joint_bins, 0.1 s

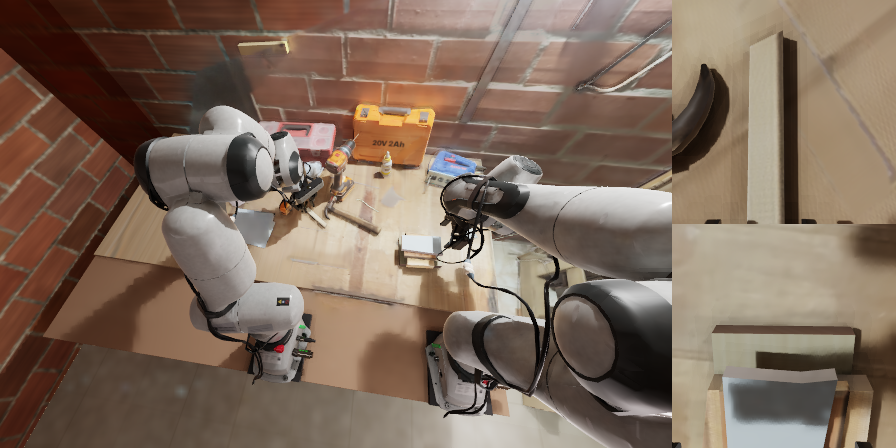R joints 0 -21 2 -162 22 138 70, 347 -231 137, -2 23 -97, -100 -7 1, 82. L joints 8 15 -5 -135 -10 144 140, 481 283 42, -11 -14 -98, -78 63 -1, 41. Camera -99 20 929, 49 13 -86, 14 -99 -7

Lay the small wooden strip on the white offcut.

123 129 121 136 118 120 117 182 127 130 128 127 128 131 128 113
